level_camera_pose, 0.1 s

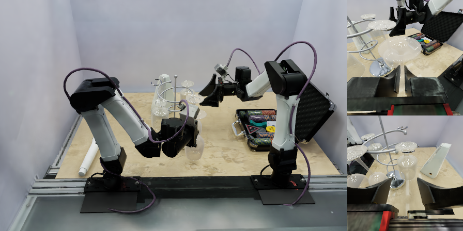R 130 583 1082, -100 4 -2, -2 2 100, 81. L 87 602 855, 50 3 87, 87 0 -50, 12. Camera 761, 1 53 85, 100 -1 0
R533646521400504498498502600081 L522650464550503587587500450012

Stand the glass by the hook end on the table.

R532643524400503496496497600082 L521653463550502587587500450000
